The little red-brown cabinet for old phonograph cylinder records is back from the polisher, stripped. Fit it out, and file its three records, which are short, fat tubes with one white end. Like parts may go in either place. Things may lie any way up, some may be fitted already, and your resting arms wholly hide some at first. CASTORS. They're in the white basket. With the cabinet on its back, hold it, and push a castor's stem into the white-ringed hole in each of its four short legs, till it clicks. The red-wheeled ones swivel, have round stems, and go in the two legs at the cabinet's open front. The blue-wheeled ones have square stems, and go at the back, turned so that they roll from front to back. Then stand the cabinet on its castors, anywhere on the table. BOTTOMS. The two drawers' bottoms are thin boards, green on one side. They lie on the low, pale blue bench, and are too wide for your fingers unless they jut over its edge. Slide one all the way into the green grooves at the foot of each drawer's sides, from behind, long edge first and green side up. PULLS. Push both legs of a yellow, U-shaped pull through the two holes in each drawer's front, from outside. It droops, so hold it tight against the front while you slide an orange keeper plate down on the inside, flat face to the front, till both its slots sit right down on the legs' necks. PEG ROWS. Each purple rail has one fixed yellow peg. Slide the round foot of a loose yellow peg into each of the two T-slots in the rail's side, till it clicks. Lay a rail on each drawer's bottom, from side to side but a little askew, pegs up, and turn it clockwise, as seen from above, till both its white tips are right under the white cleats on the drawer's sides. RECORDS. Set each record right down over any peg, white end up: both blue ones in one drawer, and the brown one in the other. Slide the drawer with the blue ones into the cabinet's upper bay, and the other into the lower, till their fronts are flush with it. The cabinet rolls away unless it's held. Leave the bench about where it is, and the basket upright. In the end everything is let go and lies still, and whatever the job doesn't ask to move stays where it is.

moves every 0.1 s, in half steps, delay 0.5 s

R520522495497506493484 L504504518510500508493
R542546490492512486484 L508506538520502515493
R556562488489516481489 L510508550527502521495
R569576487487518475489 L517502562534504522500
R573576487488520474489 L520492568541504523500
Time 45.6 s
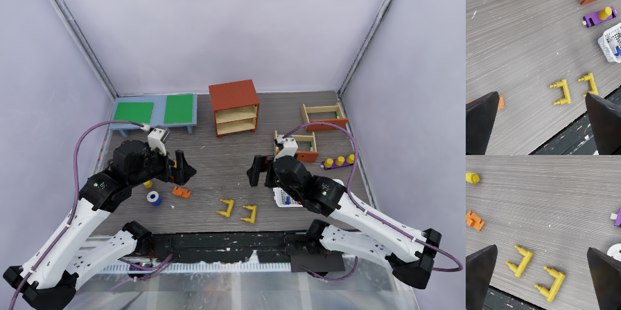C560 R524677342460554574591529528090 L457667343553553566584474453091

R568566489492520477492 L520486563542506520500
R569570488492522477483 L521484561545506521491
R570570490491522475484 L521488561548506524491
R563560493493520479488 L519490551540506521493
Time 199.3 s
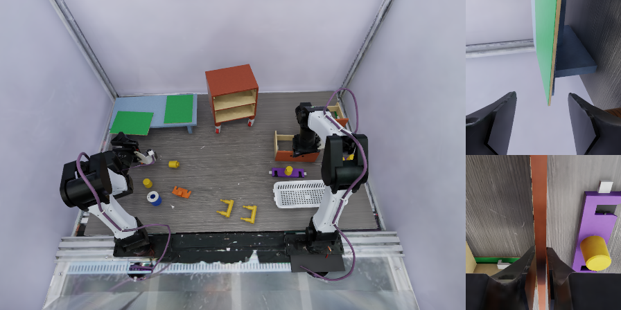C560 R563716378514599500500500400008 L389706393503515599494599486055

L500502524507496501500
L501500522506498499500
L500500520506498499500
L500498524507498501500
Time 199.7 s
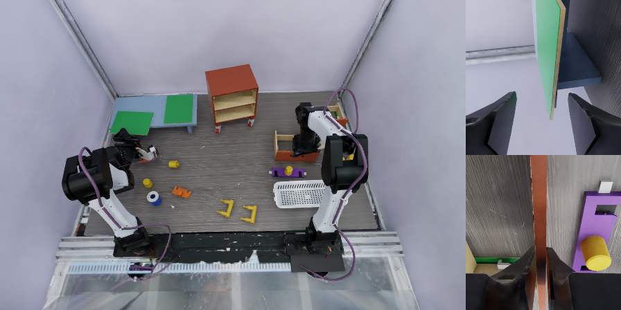C560 R563716378514599500500500400008 L389706398504513599493599487055

L503500525506498499500
L504504524
L504504518
L501506513
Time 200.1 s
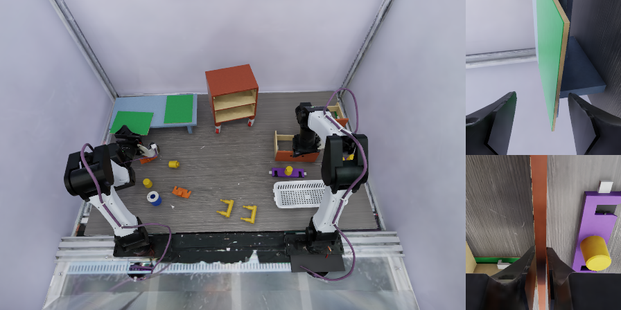C560 R563716378514599500500500400008 L389706402504513599493599487055

L501508508
L501508506
L501506506
L501506506
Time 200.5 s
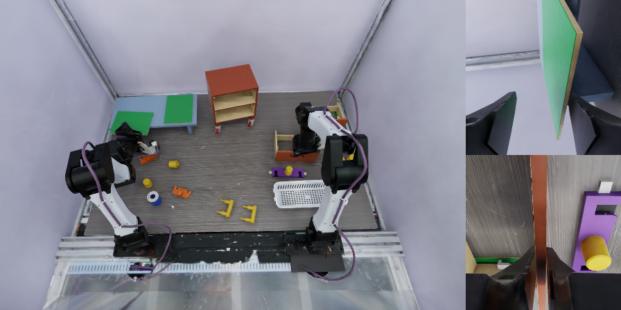C560 R563716378514599500500500400008 L390705405505512599492599489055

L501502506
L500494504506498499500
L499486503509498500500
L499484503507500501500
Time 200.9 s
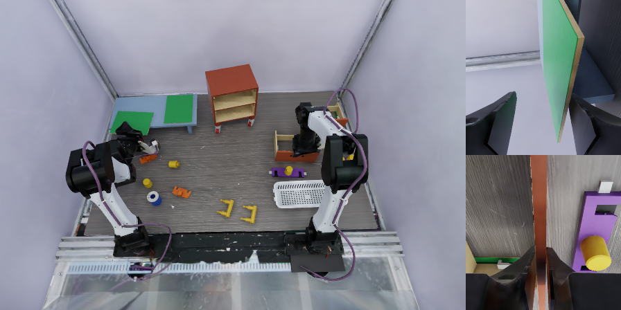C560 R563716378514599500500500400008 L390705406505512599492599489055

L498490501
L500498500
hold
hold
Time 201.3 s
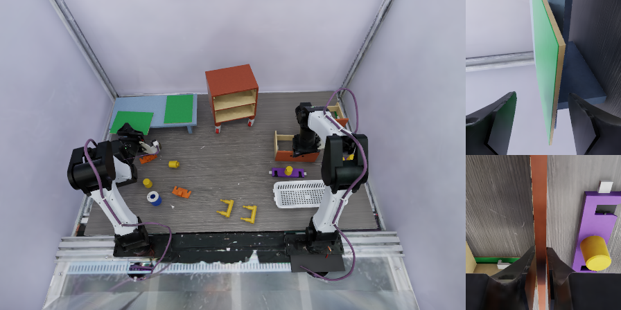C560 R563716378514599500500500400008 L390708406504512599493599488055

hold
L497502493
L492502486500506500500
L494502487500506500460
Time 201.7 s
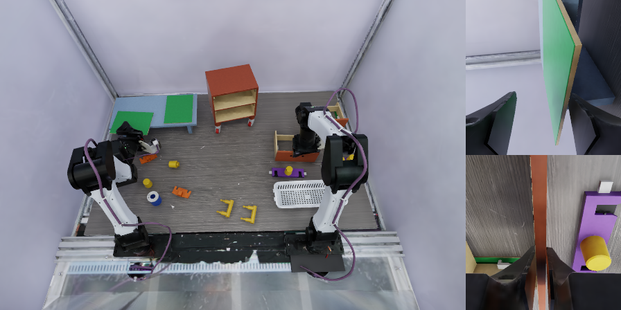C560 R563716378514599500500500400008 L390706406503510599493599491055

L494502487500504500460
L497504488498502501460
L500504489498502501483
L500504489498502501489
L500504489
L500504489
L498502490
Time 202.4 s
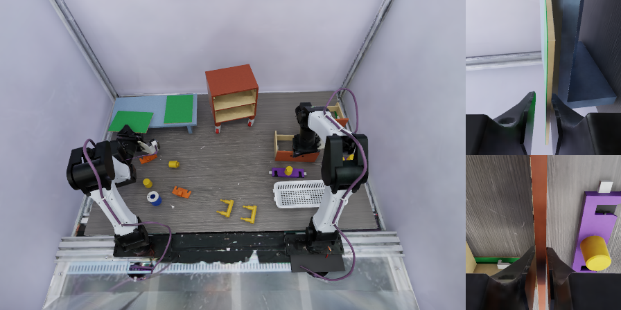C560 R563716378514599500500500400008 L389706406505509599493599491014

R500470491497500499493 L507472473498504501497
R502440484494498501493 L517444455495510498497
R500420485496494500493 L541436444497522499497
R498404495500490500493 L562438448504534500497
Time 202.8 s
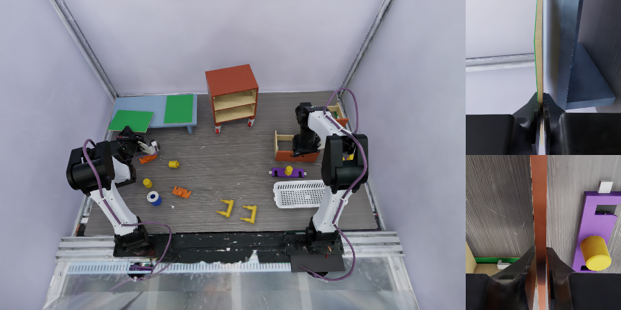C560 R563716378514599500500500400008 L390706406506509599493599491004

R496412495503488501493 L568476461502536499497
R493424494504476500493 L580518457494540496497
R489436494504466500493 L583520456494544496497
R489446496506466499493 L570506462497538499497
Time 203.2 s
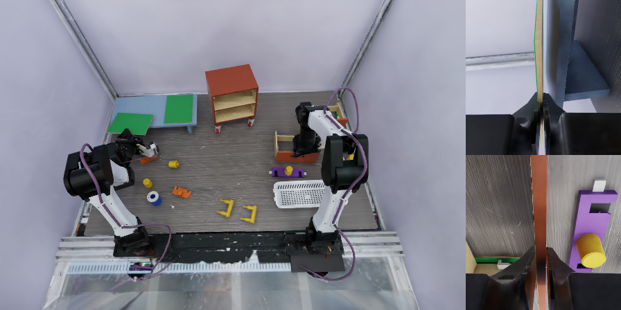C560 R563714377514599498500498400008 L390702401508510599493599490004

R486448498507458501493 L575494462502540499497
R482448499509452500493 L578496458502540499497
R483450501510458502493 L568504461499534498497
R481448502512454501493 L573504458502538499497
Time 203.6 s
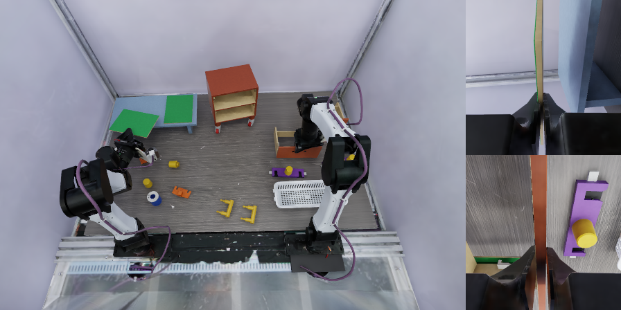C560 R564707377514599497506496400008 L399696393524507597493600494004

R479446503512450501493 L579502456502542499497
R482450504512458503493 L569502462502534499497
R478448505512452503493 L577498461504538498497
R478448505512448503493 L583496460504542498497
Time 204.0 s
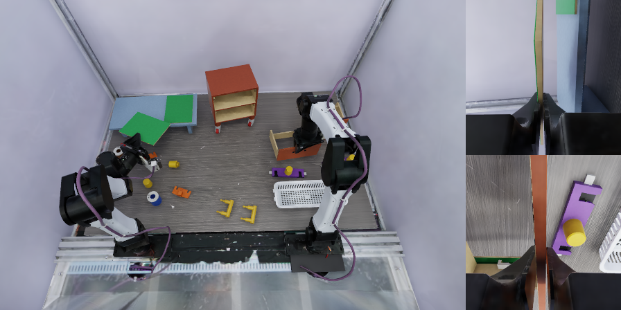C560 R563705377514599498524494403008 L409695387541506591493600497004

R476446504513442505493 L596500459504548498497
R471444504513440505493 L605500459505552498497
R470444502511438506493 L606500467506552499497
R469444505512438508493 L607504474505552498497
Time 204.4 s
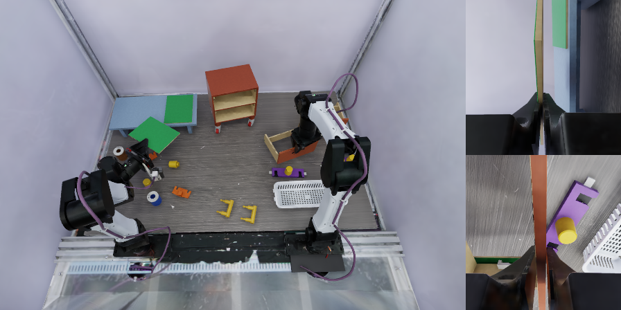C560 R562703376514599500543494410008 L417696381555505584494600498004

R469444503510438508493 L606512483501552497497
R468446501510438508493 L606512492501552497497
R467444500510438508493 L604508506503550497497
R466446498510438508493 L601506514503550497497
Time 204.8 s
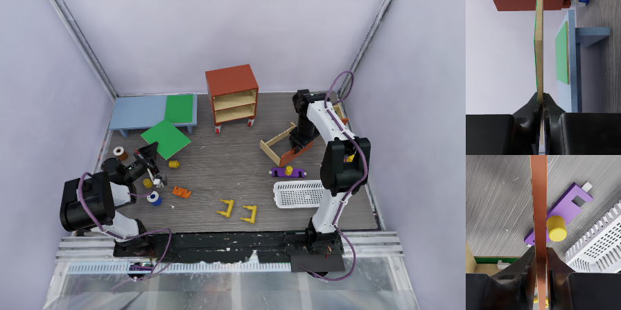C560 R561701376514599502563492423008 L428695375571502571494600503004

R471448500510454508493 L573506511501536497497
R473448499511454510493 L573508511498536496497
R471448500511452510493 L579510510497538497497
R473450499511460510493 L567514512495532498497
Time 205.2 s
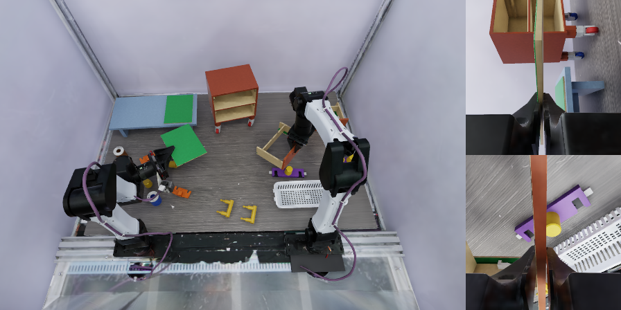C560 R559699376512599505582493443008 L443697372586501550497600505004

R469448499511458510493 L575516510493536499497
R469448499511456510493 L577518511493536499497
R471450500511464510493 L565518512491530500497
R470450501511462510493 L576526512488532499497
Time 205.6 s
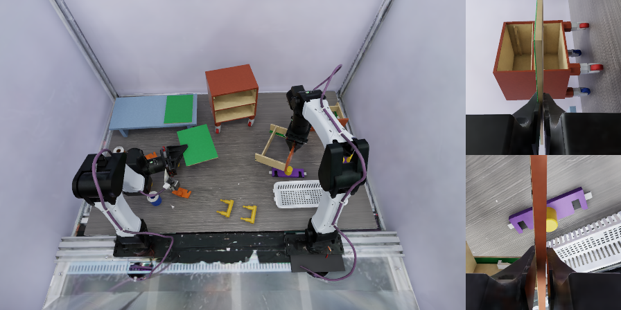C560 R558697376510599506593493463008 L454697373595498532499600508004

R468448501513462509493 L572528509487532499497
R470450502513468509493 L563524513489526500497
R473454503513478509493 L563522509489520500497
R479458503511488510493 L556518503489514500497
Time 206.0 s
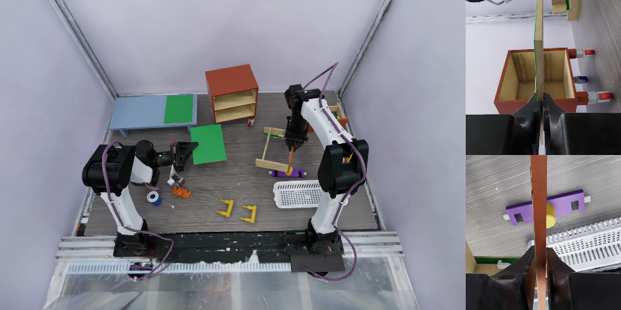C560 R556696376508599507598494480008 L464697375599497516501599512004

R482458504514494511493 L555522506487510501497
R482460504514496511493 L541522508487506501497
R481460502512496512493 L535518510490502502497
R482464504511498510493 L532516512490500502497
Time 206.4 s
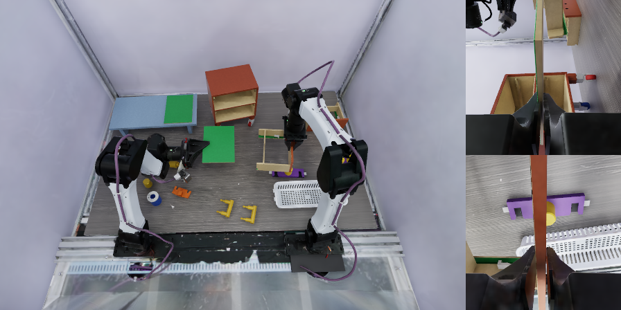C560 R554694377506600508600494495008 L473699377600496502503599512004

R486476504508498507493 L534516511490498502497
R492492501 L535520510490498502497
R495504498 L534524511488498503497
R499508498 L533524514488496503497
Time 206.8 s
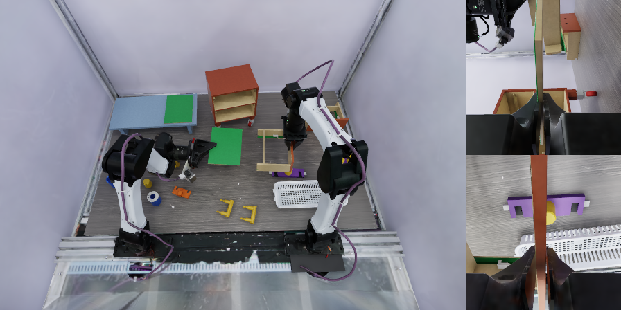C560 R554693377505599509600495497008 L479700376600496495504599511004

R500508500 L533522514490496502497
R500508500 L526520514490496502497
R502506499 L520520515490496502497
R503506501 L516516515490496502497
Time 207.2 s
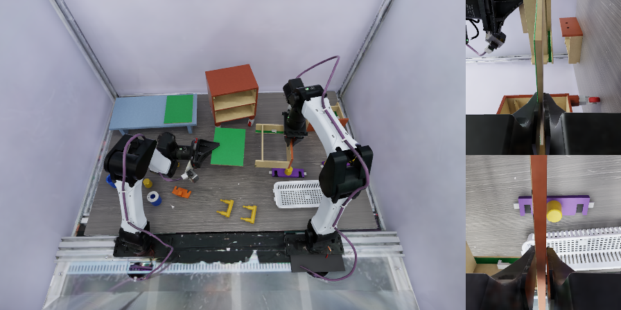C560 R552688377501599514600499498008 L482700375600496493505599512004

R503506501 L513514514490496502497
R502506499 L513514514490496502497
R502506499 L513514514490496502497
R500506500 L512514512490498502497
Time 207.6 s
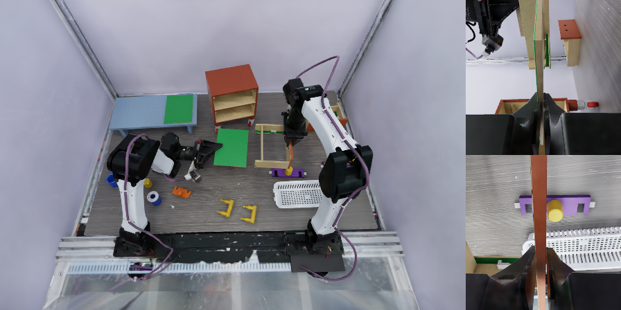C560 R552688377501599514600500498008 L485701375600496493505599511004

R500506500 L510514507490498502497
R500506500 L503512503494500501497
R500506500 L500506500
R500506500
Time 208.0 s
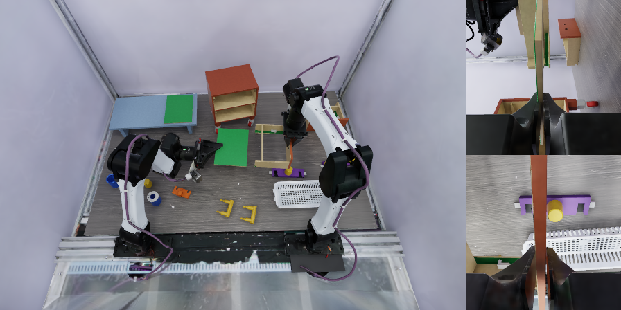C560 R552688377501599514600500498008 L485701376600496494505599511004

R500506500 L500494500
L500490500
L500490500
L499492498
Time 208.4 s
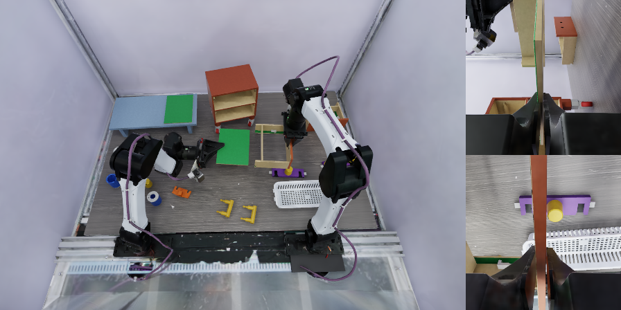C560 R552688377501599514600500498008 L486703377600497495504600506004

L499494498
L499496498
hold
hold
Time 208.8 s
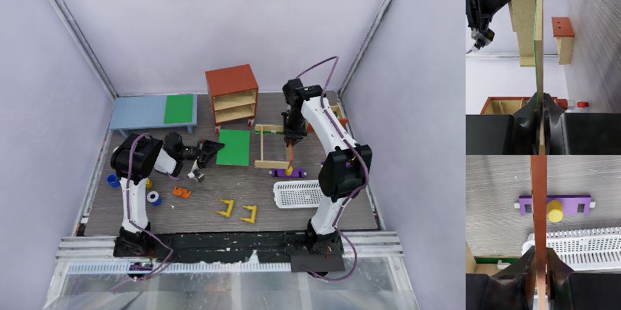C560 R552689377501599513600499498008 L486703377600497495503600505004

hold
hold
L502500499
L506500499498498501497
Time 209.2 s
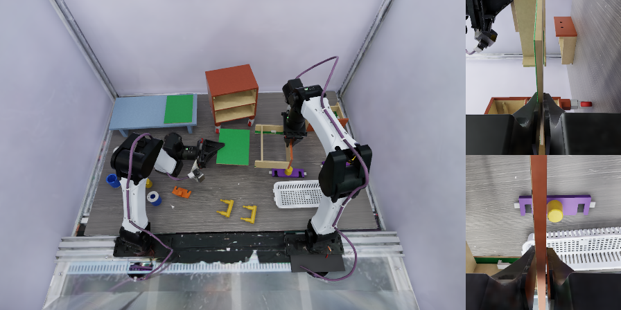C560 R552689377501599513600499498008 L486703377600496495504600507004

L508500499
L513500499
L514498496
L514498496
L508498499
L504498500
hold
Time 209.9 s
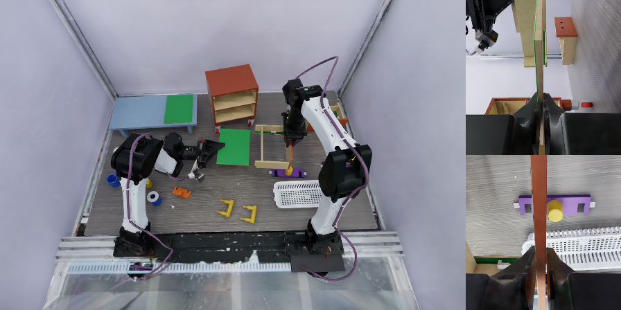C560 R552689377501599513600499498008 L487703377600496495504600507004

hold
L504498500
L504498500
L506496499
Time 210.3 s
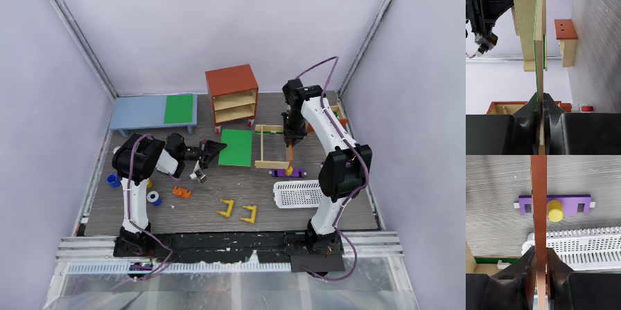C560 R552689377501599513600499498008 L489703376600496495504600507004

L506496499
L507494501
L509492500
L509492500
